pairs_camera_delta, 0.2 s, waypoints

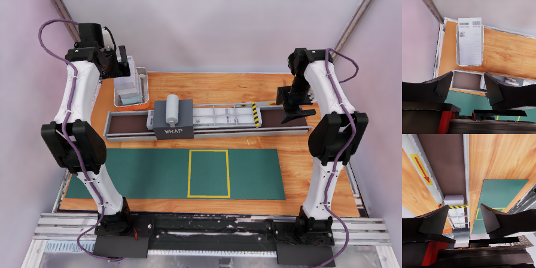R 310 -85 863, 12 52 85, 3 85 -52, 85. L -319 -223 843, -9 -24 97, 99 -14 6, 85. Camera 855, -2 -51 -86

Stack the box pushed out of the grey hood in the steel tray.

R: position x=+0 y=+1 z=+0 grip=+1 | L: position x=+5 y=+20 z=+5 rotation rx=-2.4 ry=+0.2 rz=+0.5 grip=+1
